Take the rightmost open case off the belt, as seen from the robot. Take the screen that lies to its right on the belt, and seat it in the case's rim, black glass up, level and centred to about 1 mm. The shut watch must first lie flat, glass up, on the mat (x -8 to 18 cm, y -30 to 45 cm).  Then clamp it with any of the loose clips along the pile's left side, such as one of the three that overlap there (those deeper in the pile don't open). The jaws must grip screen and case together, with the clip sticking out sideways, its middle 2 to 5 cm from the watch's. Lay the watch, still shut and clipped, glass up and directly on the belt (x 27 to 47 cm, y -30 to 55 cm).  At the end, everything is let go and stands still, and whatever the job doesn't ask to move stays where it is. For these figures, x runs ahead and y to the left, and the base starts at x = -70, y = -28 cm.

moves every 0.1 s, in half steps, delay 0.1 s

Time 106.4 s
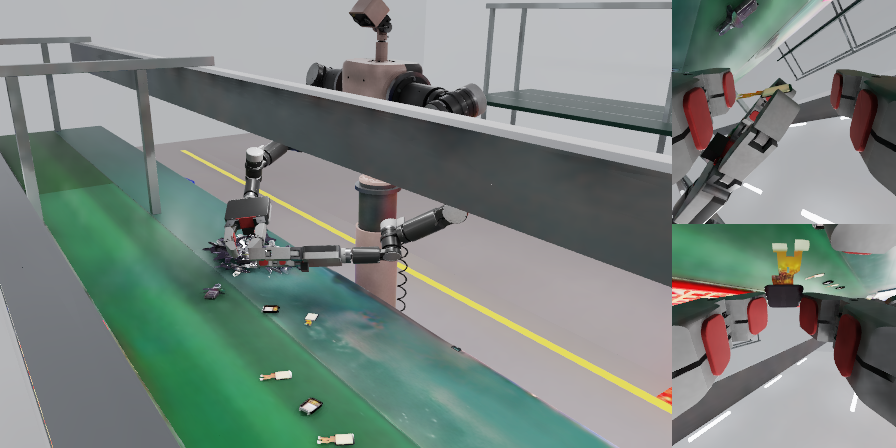C520 R430676670504530405599486500030e458621813 L441681666400505503495438422106e590636655 E500547

R513506523502494501500 L506502494481502497500
R512504524501494503500 L504500493483502498500
R514504525502494501500 L504500493482500500500
R514506525502494501500 L506502494482500500500
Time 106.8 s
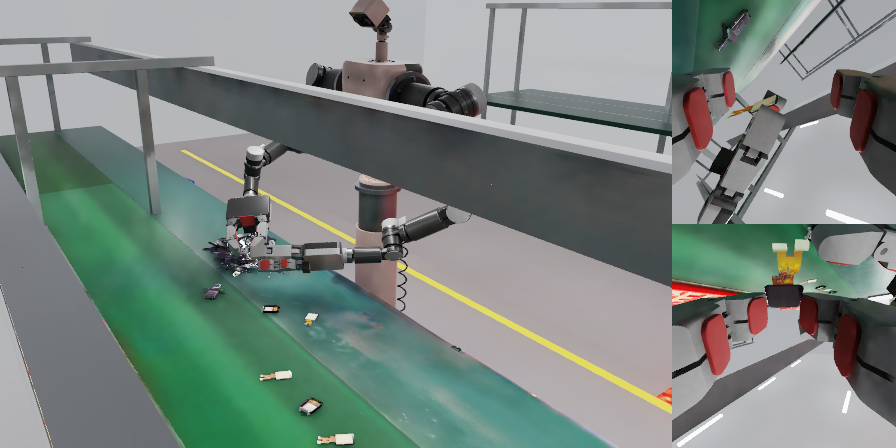C520 R432677675508532406599487504030e457622818 L443681665400507503493427432106e592636656 E500547

R515506524501494503500 L506502494482502500500
R515506524502494501500 L504502493482502500500
R516504525502494501500 L504502493483502498500
R515504524502494501500 L505502496483502498500
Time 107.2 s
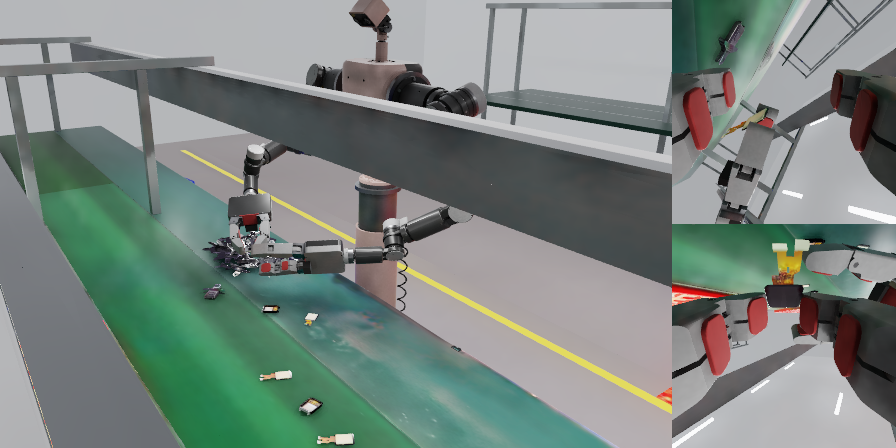C520 R435678680512533406599489509030e456624822 L443681664400508503491419442106e593636656 E500547

R516506525502492501500 L506500494482500500500
R516504525502494501500 L506500494482502500500
R516504525502494501500 L504500493483502498500
R519506524500492500500 L504502493483502498500
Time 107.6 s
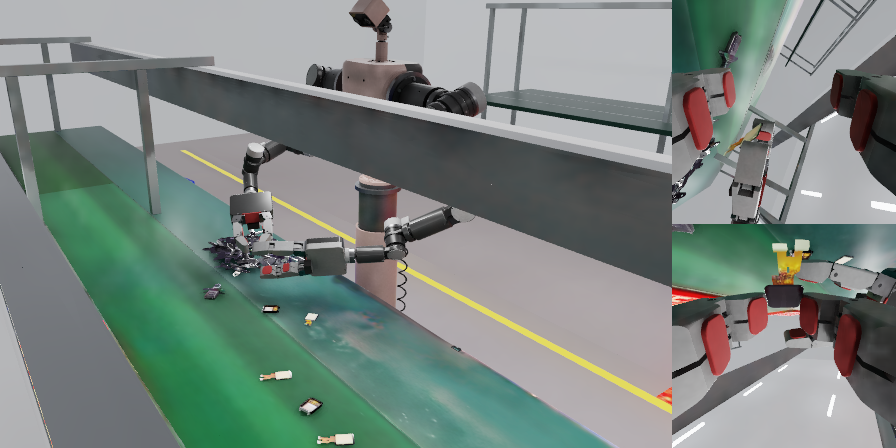C520 R438679686516535408599491514030e456624826 L444681662401510503490411455106e595636657 E500547

R516504522500494500500 L504502493482502500500
R515504524502494501500 L503502495482502500500
R516504525502494501500 L505502496482502500500
R517504523502494501500 L506500494482502500500
